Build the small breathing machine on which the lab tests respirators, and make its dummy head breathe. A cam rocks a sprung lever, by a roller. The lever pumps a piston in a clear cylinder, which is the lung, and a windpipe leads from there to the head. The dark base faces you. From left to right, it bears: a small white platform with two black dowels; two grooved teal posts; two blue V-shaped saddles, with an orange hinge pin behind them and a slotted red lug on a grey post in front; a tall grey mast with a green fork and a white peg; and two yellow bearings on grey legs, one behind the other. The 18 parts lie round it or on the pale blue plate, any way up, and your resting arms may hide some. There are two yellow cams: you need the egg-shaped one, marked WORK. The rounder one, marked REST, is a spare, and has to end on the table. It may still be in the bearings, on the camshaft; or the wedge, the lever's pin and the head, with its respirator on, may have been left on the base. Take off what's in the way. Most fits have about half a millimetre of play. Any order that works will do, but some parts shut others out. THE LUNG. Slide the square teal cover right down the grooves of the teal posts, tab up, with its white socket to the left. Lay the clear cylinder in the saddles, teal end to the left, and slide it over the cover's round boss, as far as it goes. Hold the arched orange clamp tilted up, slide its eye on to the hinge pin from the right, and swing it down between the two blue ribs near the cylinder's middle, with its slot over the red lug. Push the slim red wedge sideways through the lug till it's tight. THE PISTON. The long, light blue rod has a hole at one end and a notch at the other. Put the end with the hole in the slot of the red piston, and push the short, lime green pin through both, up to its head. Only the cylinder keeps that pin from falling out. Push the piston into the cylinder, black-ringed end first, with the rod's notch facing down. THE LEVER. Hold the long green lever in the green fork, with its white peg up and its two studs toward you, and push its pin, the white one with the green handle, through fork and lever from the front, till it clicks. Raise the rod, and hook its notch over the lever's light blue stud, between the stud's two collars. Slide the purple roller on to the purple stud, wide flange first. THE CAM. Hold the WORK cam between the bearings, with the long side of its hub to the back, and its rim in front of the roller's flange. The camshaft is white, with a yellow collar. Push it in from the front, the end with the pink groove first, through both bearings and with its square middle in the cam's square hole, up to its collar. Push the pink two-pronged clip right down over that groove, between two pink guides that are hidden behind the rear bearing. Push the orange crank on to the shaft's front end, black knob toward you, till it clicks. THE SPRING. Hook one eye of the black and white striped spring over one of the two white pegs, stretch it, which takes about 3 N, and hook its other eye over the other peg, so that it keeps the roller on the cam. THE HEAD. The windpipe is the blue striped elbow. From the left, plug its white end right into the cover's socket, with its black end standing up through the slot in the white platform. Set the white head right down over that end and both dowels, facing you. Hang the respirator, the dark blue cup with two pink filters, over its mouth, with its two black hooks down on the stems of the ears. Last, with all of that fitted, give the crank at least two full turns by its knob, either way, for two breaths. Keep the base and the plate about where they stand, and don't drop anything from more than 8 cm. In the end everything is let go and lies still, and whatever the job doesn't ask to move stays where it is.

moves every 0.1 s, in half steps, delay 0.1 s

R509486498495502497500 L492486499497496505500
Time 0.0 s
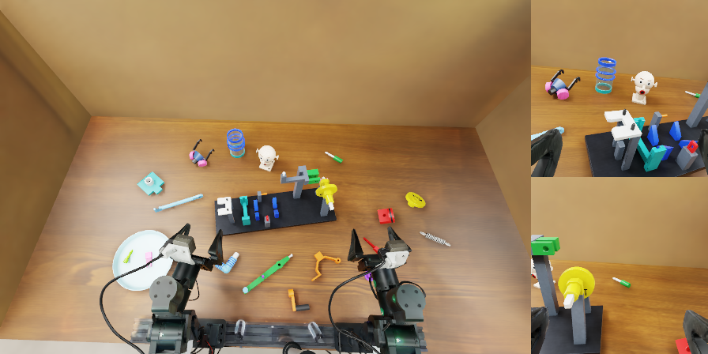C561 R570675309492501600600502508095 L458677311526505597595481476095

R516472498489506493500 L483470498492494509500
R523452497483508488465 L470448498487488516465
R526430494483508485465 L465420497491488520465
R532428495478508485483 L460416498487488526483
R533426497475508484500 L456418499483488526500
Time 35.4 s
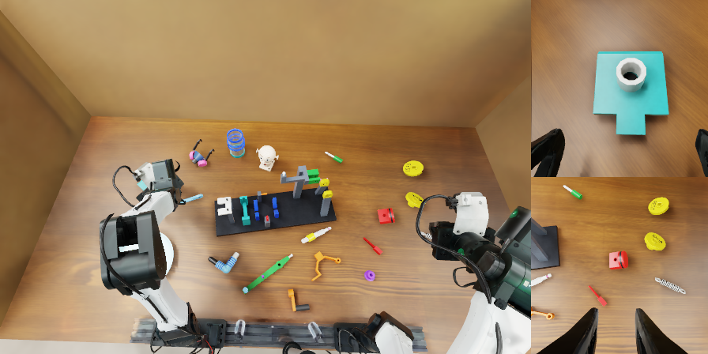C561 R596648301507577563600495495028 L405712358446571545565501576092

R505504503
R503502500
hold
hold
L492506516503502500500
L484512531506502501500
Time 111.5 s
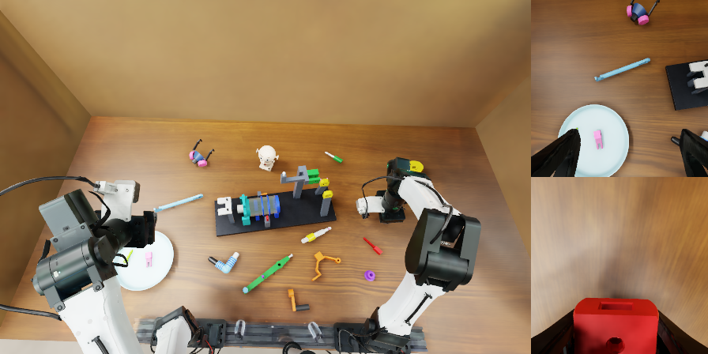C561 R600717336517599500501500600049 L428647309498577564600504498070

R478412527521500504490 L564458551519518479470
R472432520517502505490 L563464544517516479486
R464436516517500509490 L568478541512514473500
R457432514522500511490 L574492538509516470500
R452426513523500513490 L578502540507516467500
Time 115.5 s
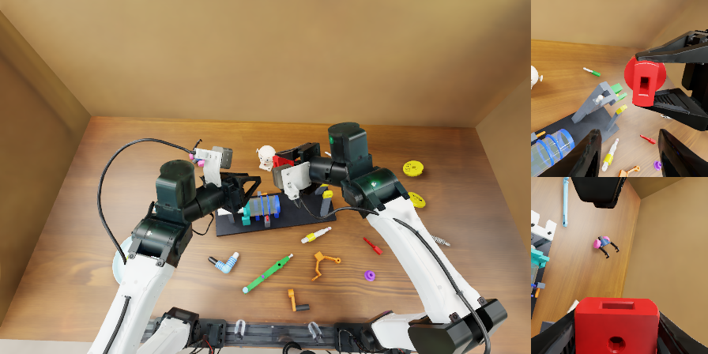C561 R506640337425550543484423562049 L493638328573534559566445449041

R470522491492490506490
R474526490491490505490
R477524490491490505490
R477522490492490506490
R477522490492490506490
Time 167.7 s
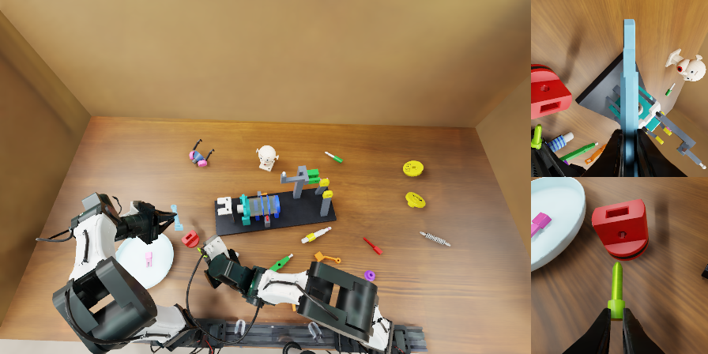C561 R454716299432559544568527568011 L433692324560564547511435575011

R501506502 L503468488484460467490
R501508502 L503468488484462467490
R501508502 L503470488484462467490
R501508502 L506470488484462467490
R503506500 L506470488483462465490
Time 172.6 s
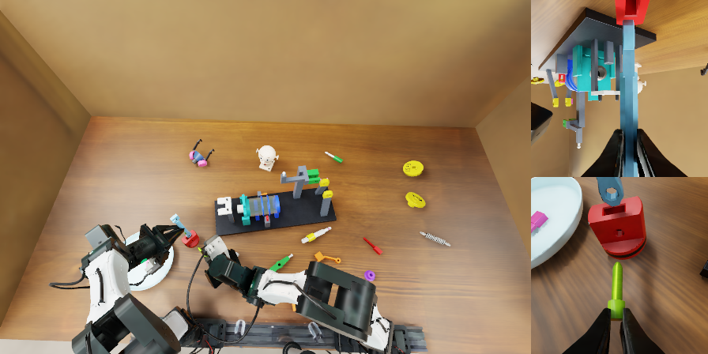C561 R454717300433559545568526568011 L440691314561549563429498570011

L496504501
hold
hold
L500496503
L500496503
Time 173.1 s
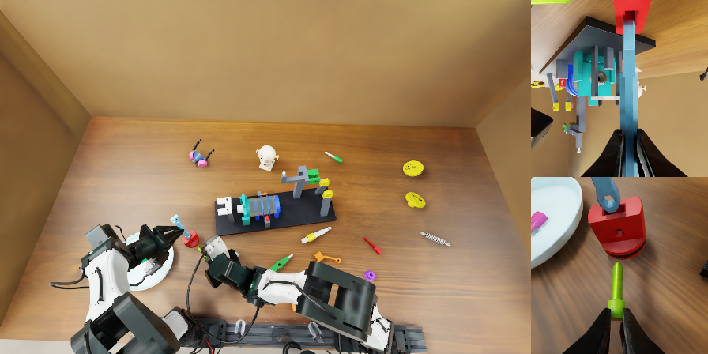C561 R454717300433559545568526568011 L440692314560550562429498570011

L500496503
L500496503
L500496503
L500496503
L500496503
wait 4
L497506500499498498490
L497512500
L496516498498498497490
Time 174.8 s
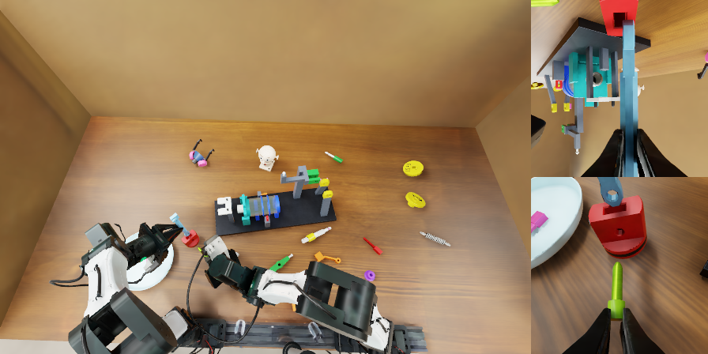C561 R454717300433559545568526568011 L438692316560550563429497570011

L503516490496498498490
L503516490
L503516490
L504516489495498497490
L504516489495498497490
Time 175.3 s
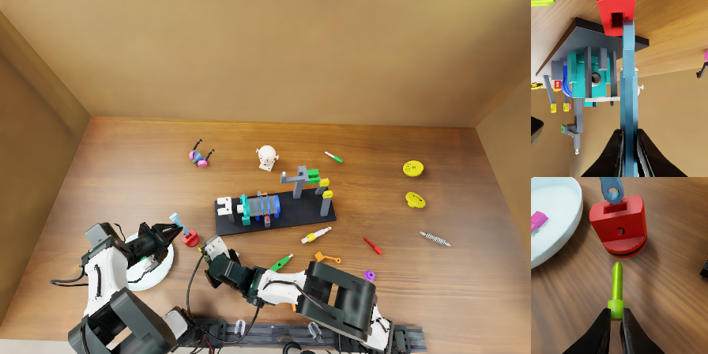C561 R454717300433559545568526568011 L438692316560550563429496570011

L504516489495498497490
L504516489493498498490
L504516489493498498490
L503516490493498501490
L501514492493498501490
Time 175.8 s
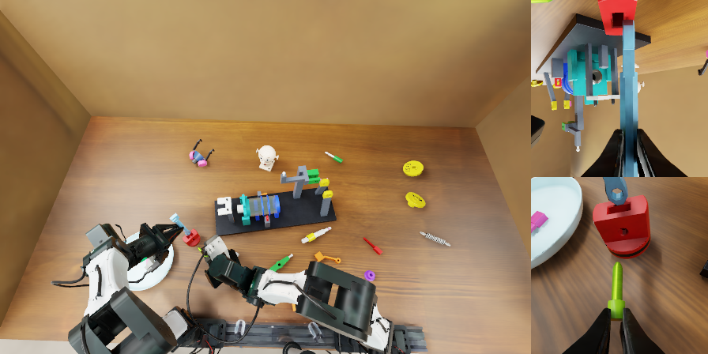C561 R454717300433559545568526568011 L439692316561547564429496570011

L501514492493498501490
L499514493493498501490
L499514493491500502490
L499514493491500502490
L499514493491500502490
L499512493491498502490
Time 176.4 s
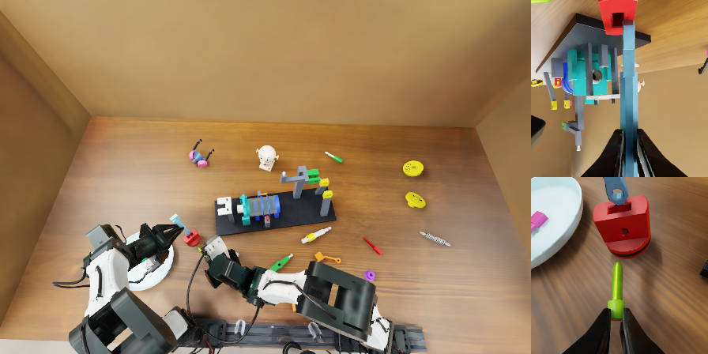C561 R454717300433559545568526568011 L439692316561547564429495570011

L499512493491498502490
L499512493491498502490
L498512494491498502490
L504506499490506503490
L511498507487512506490
L507504502487508506490
L502512496491504507490
L501512494494500505490
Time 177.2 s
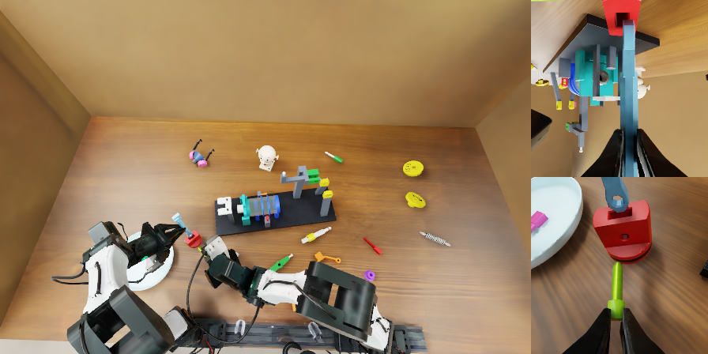C561 R454717300433559545568526568011 L440692315563550560431500572011

L501512494494500505490
L485498507503500513490
L468484520509500521490
L495496509502504506490
L522508498494506492490
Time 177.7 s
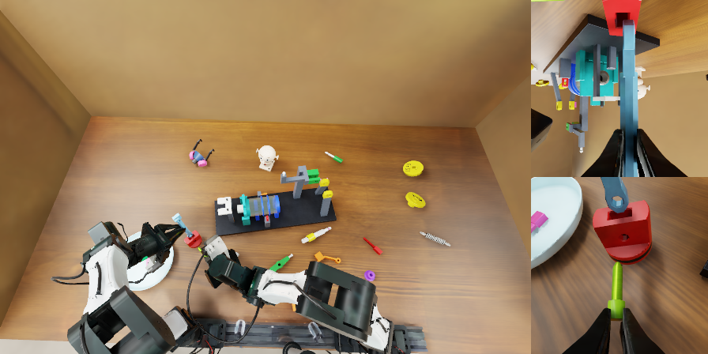C561 R454717300433559545568526568011 L440692315562550560431499572011

L515518490488502492490
L508526484482498494490
L488512497492498509490
L466498512502498522490
L474486518509502521490
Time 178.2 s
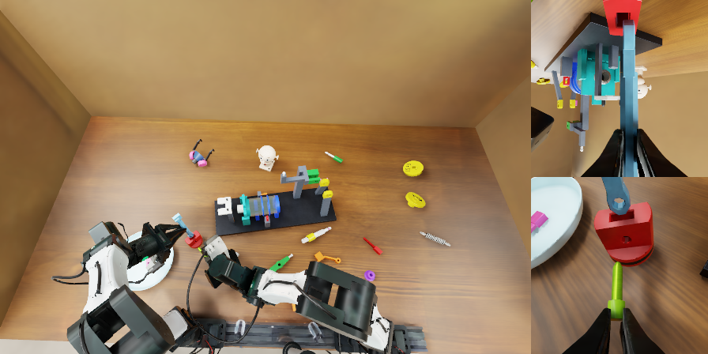C561 R454717300433559545568526568011 L441692315563549560431501573011

L484476525515506522490
L503490510506506508490
L521506494495504494490
L511516488489500493490
L502528483483496495490
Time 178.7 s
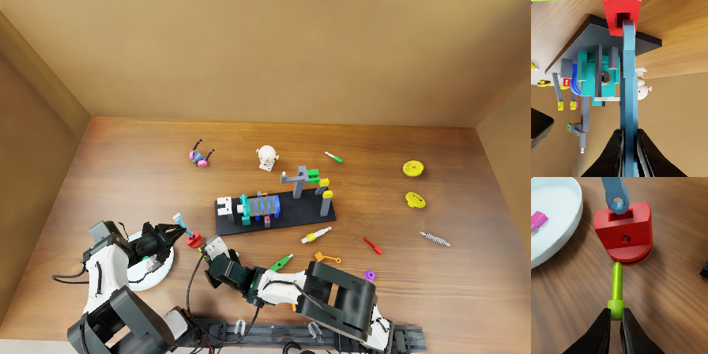C561 R454717300433559545568526568011 L441692315564550559432501573011

L482512499493496511490
L463496514503496523490
L480486516505500516490
L495476517507504509490
L496484514506502508490
L492490512506502508490
L492496509505500506490
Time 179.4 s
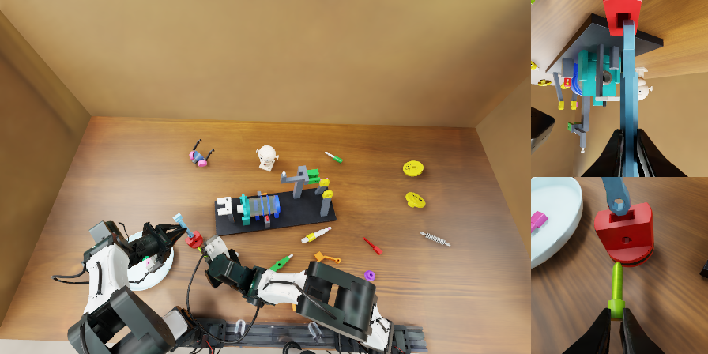C561 R454717300433559545568526568011 L441692315563550559432501573011

L492502506505500506490
L494508505502500506490
L494514502
L493516501500498503490
L493516501
L494516499
L494516499497500505490
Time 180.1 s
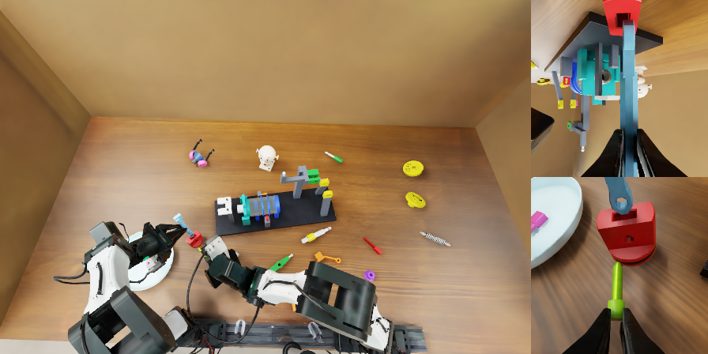C561 R454717300433559545568526568011 L441692315564549560431500573011

L494516499497500505490
L494516499497500505490
L494516499497500505490
L494516499497500505490
L494516499497500505490
L494516499497500505490
L494516499497500505490
L494516499495500507490
L494516499495500507490
L494516499495500507490
L505510496497502505490
L515504493498502507490
L509508493497500505490
L501512494492498503490
L498512497493498501490
L499512498493498501490
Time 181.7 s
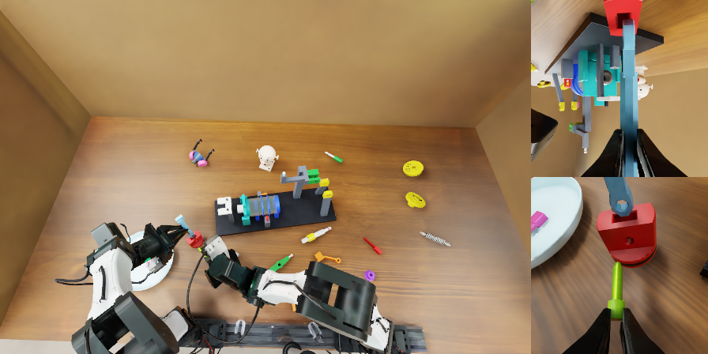C561 R454717300433559545568526568011 L442692315562549561431497573011

L485496510500498510490
L468480520509498518490
L495492509501502504490
L523506497493506491490
L515516490487502490490
L508526484481498489490
L484512500492496506490
L463498514503496523490
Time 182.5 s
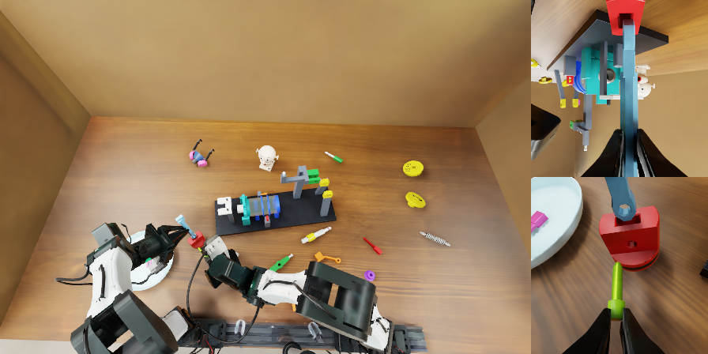C561 R454717300433559545568526568011 L443696312564553556431505573011

L472462532523502523490
L483446539529506518490
L507454525522506498490
L527468512512506483490
L518478506506500482490
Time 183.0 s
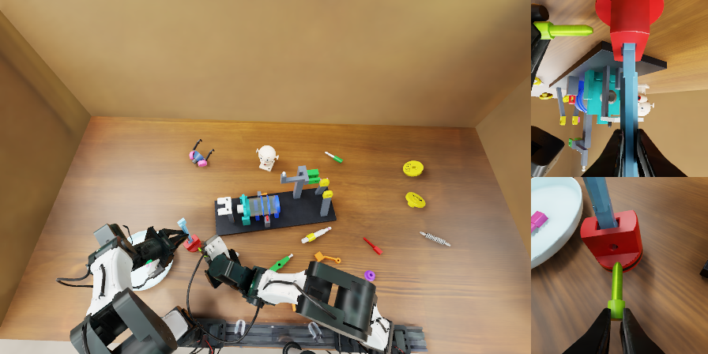C561 R454717300433559545568526568011 L442698312561557555431502573011

L507488502500496484490
L483470521513496500490
L466456535523498513490
L482444535526500507490
L499432537530504499490
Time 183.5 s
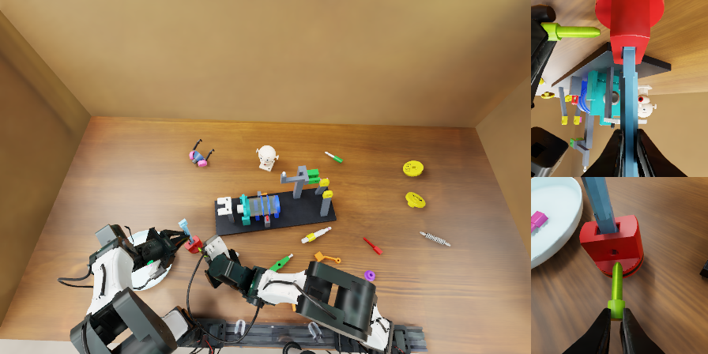C561 R454717300433559545568526568011 L442698311560558554431504573011

L503438533529504495490
L500446533526502494490
L501454530525502493490
L501458527522502493490
L503464526522502493490
L503470523521500491490
L503472520520500489490
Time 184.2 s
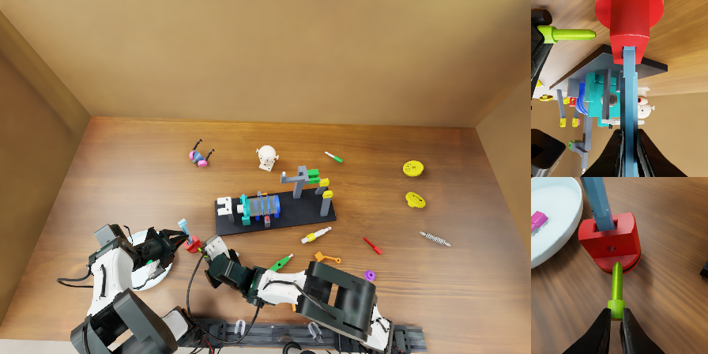C561 R454717300433559545568526568011 L442699312560558555431502572011

L503468520518502491490
L505466522518502491490
L503466523519502492490
L502464522519502492490
L502464522518502491490
L502464522519502492490
L502464522519502492490
L502466519518500494490
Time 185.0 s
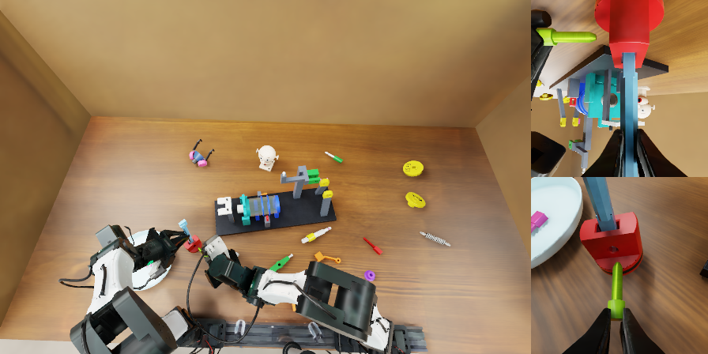C561 R454717300433559545568526568011 L442699312561557556431503572011

L501470517516500495490
L500476513512500496490
L499482508509500498490
L498486507
L498492504
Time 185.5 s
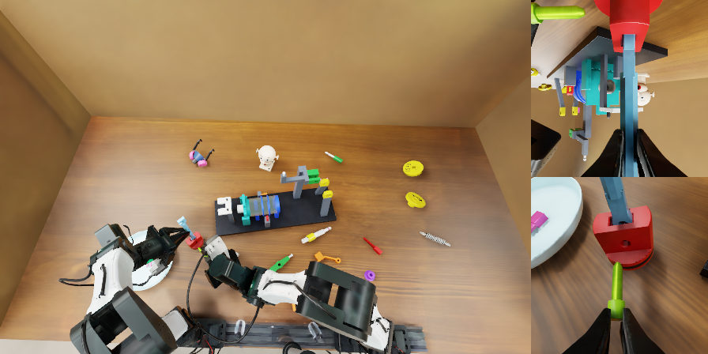C561 R454717300433559545568526568011 L443696314563551559431500573011

L497496502
hold
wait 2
L491492505500500500490
L485482510504500499490
L491496505503500498490
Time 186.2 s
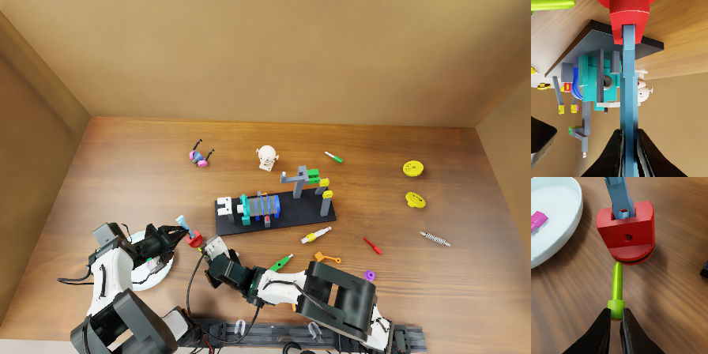C561 R454717300433559545568526568011 L441693316562550561431497573011

L502518493498502494490
L510530484494502492490
L510534484494502492490
L510536484494500492490
L511540481492500493490
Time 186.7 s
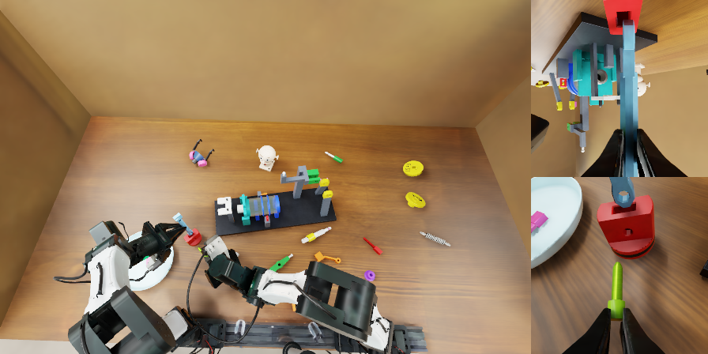C561 R454717300433559545568526568011 L441692316563548562432496573011

L511546481489500496490
L511548478486500496490
L511552478485500497490
L510554477482500496490
L510556474482500496490
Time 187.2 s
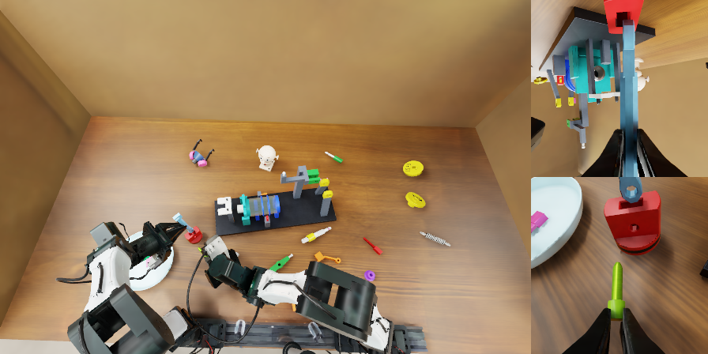C561 R454717300433559545568526568011 L441692317564544564432493573011

L507554474482500499490
L507554474480498503490
L507554474480498503490
L507554474480498503490
L507552474478498502490
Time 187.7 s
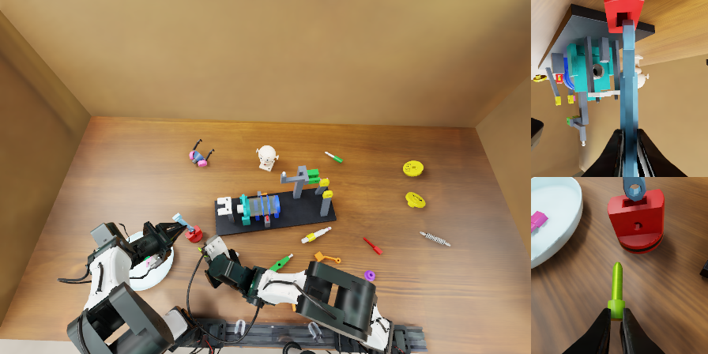C561 R454717300433559545568526568011 L441692318564542564432493573011

L507552474477498503490
L506552472477498503490
L506552472477498503490
L506552475477498503490
L506552475477498503490
L506552475477498503490
L506552475477498503490
L506552475477498503490
L504552473477498503490
L506552472477498503490
L500500500500500500490
hold
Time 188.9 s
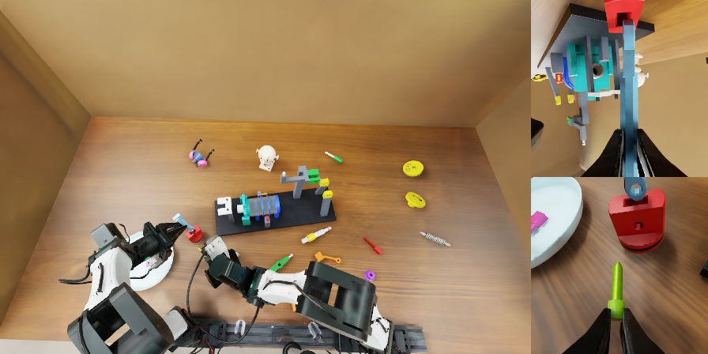C561 R454717300433559545568526568011 L441692317564541565432492573011

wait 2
L495486504501500504490
L489468509503500508490
L494466512503502508490
L503470513502506506490
L508482507498506504490
L508488507495504504490
L503490508495504504490
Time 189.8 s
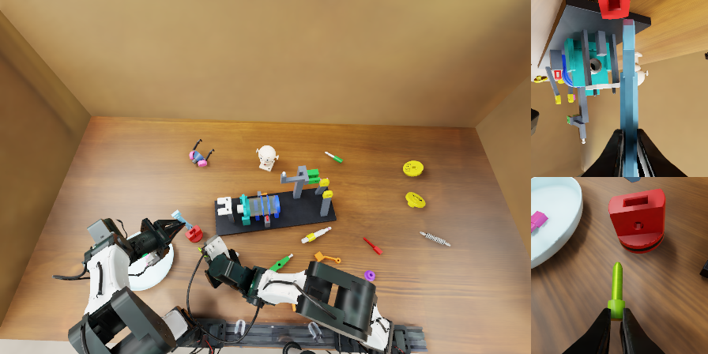C561 R454717300433559545568526568011 L441689318564544563433491574011

L502490506494502502490
L501492507494502502490
L502494506491502502490
L503496508491504502490
L503496508493504501490
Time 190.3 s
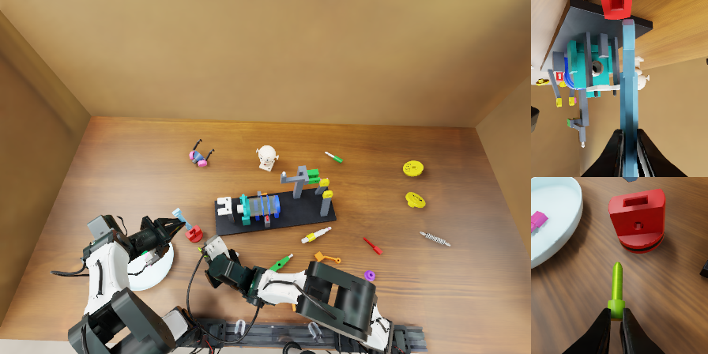C561 R454717300433559545568526568011 L441688319563548561433493574011

L501500507493504501490
L502500506492502499490
L502498506493502501490
L503496508493502501490
L503494508493502501490
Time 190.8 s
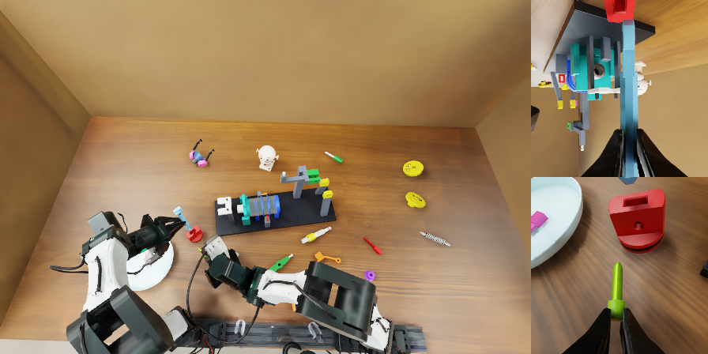C561 R454717300433559545568526568011 L441689319563551558434496575011

L503494508493504501490
L502496506491504502490
L501496507494504502490
L501496507495502504490
L502496506494502502490
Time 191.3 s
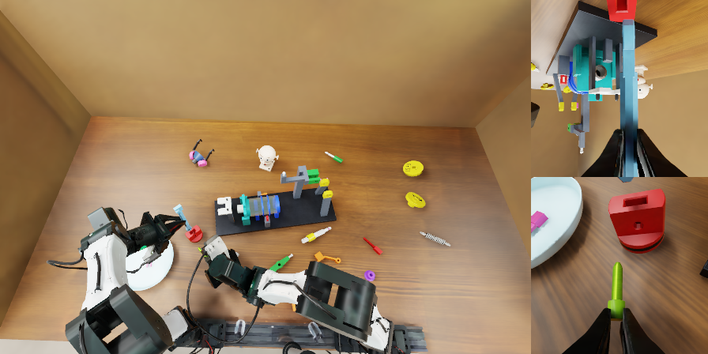C561 R454717300433559545568526568011 L441688319563554556435498576011

L504498499493502501490
L503500495493500501490
L503504495
L503504498
L503506500
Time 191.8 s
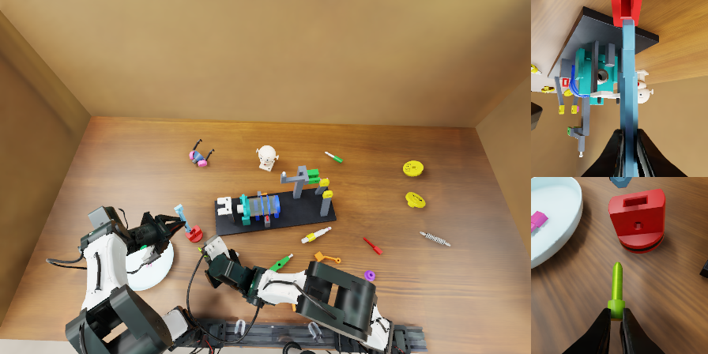C561 R454717300433559545568526568011 L441689319563556554435500576011

L504508499
L506512498
L506510498
L506512495
L508512494
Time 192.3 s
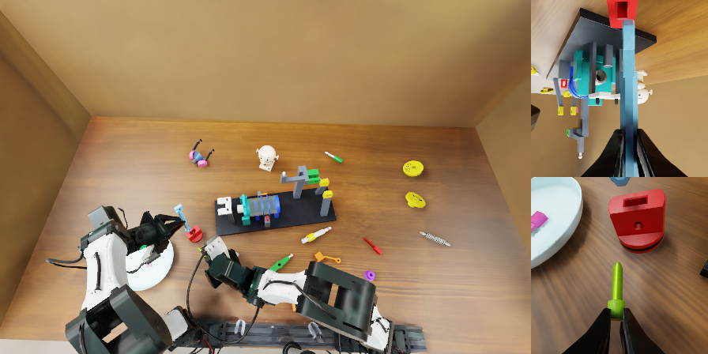C561 R454717300433559545568526568011 L440689319562557554434499576011

L508512494
L508512494
L508512494
L506510495
L504506499
L504504499
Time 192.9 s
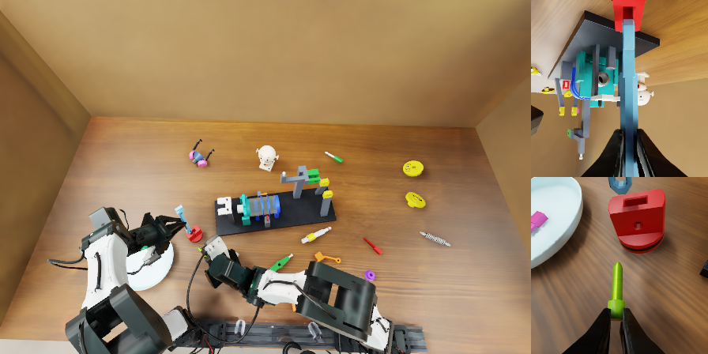C561 R454717300433559545568526568011 L441690318563557553434501576011

hold
hold
hold
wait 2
L498498501504498499490
L497498500506498498490
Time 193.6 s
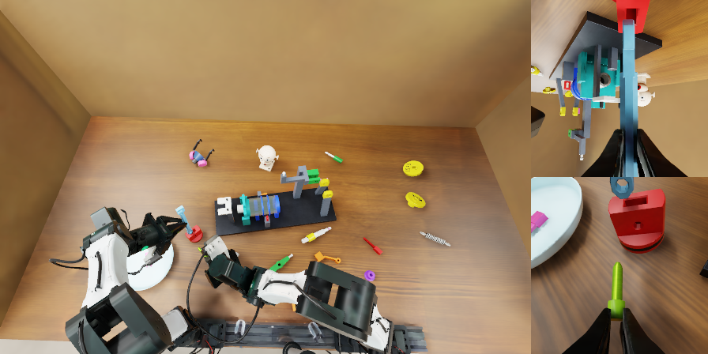C561 R454717300433559545568526568011 L441690318563557553435501576011

L499496498506498498490
L497494500508498497490
L497492502509500495490
L498492501509500495490
L497494502510498497490
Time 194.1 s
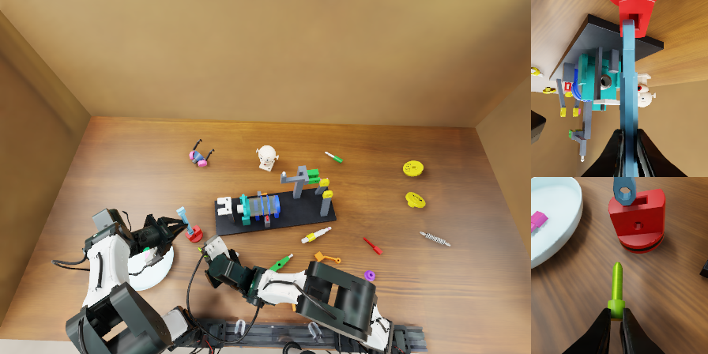C561 R454717300433559545568526568011 L442691318563556554435501576011

L496498501508498497490
L497498500506498495490
L496496501506498495490
L496498501508498497490
L496500501508498497490
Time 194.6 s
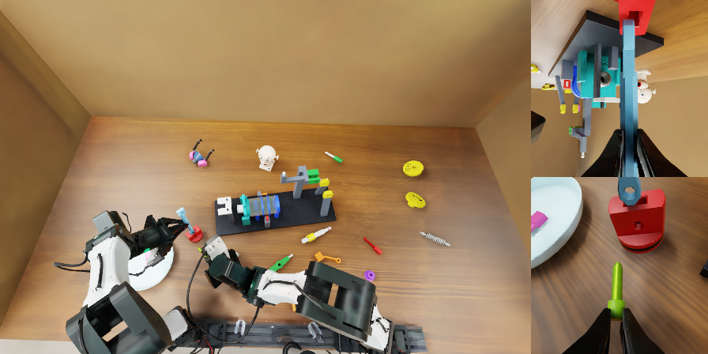C561 R454717300433559545568526568011 L442692318564553555434501576011

L496502501505498496490
L496500501505498496490
L496500501505498496490
L494502499505498493490
L494500499505498496490
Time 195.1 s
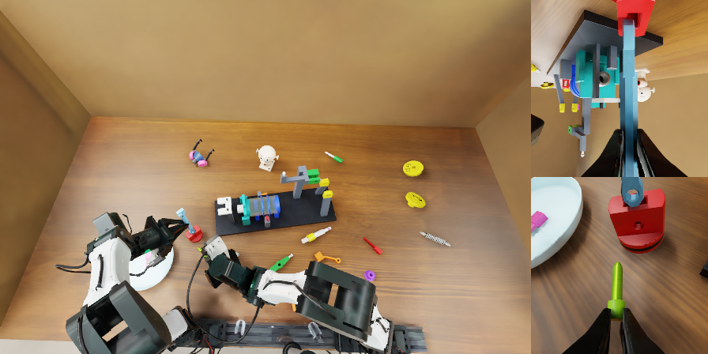C561 R454717300433559545568526568011 L442692318565551557434500575011

L494496499507498499490
L494496499
L494498499
L494498499
L494496499
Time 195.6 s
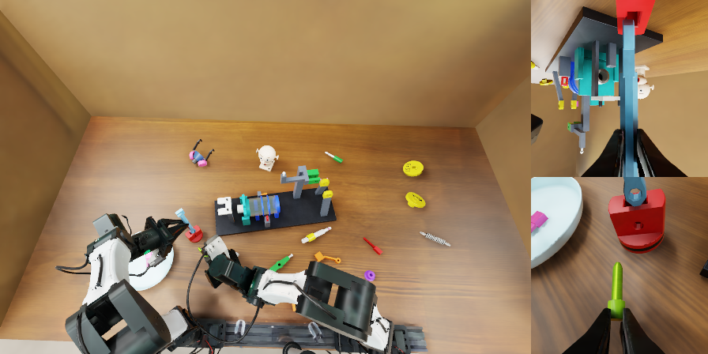C561 R454717300433559545568526568011 L442692318565549558434500575011

L493498498
L494498499
L497498500
hold
hold
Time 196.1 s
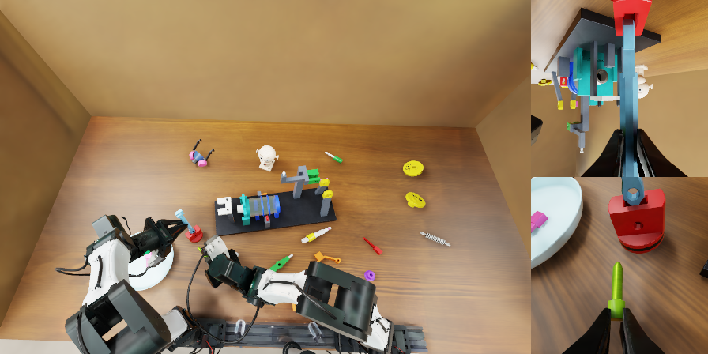C561 R454717300433559545568526568011 L442692318565549558433499575011

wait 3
L503506500496502501490
L507512499493502501490
L510518500490504500490
L508518501492504499490
L510518500492504499490
L508518501492504499490
